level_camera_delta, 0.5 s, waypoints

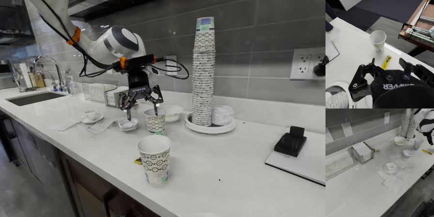R -79 196 494, 11 74 -66, -99 13 -2, 88. Camera 332, -2 32 95, 100 7 0

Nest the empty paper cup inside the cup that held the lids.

R526523437485478514501
